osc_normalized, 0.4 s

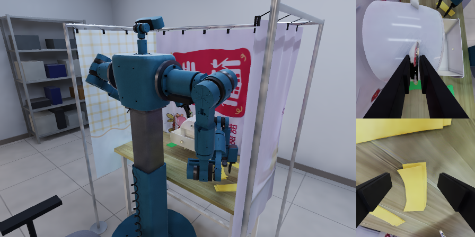R 281 -306 49, 0 1 -100, -62 79 0, 71. L 462 73 266, 0 -53 -85, -100 -1 1, 12. Camera -692 -782 750, 72 60 -34, 64 -77 0

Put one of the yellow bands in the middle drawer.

[0.005, -0.043, -0.089, 0.001, -0.005, 0.068, -1.00, 0.000, 0.000, 0.000, 0.000, 0.000, 0.000, 0.80]
